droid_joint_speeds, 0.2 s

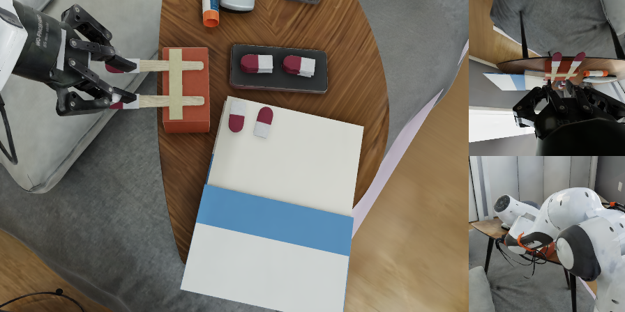R joints 17 0 -39 -121 -47 132 90, 534 -324 96, 10 -62 -78, 99 15 1, 41. Camera 299 -480 629, 27 0 -96, 10 -99 3

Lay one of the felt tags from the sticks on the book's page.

[-0.01, 0.04, -0.01, -0.04, -0.02, 0.07, 0.04, 0.52]
